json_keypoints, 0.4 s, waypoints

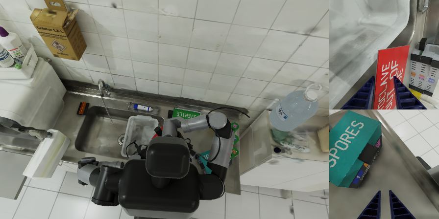R 166 -163 66, -39 -53 -75, -80 60 0, 16. L 304 31 2, 76 -33 -56, 51 -23 83, 34. Camera -109 -14 1239, 47 1 -88, 5 -100 1
{"right": {"points": [213.1, -99.2, 156.2, 180.6, -173.5, 66.0, 151.8, -152.1, 65.8]}, "left": {"points": [213.4, 71.2, 69.0, 318.1, 25.0, 23.8, 290.5, 37.3, -20.7]}}

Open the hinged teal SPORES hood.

{"right": {"points": [187.5, -112.9, 137.7, 153.3, -194.2, 55.4, 131.4, -180.9, 55.3]}, "left": {"points": [220.3, 63.5, 68.9, 324.0, 24.7, 19.0, 304.2, 32.1, -13.1]}}
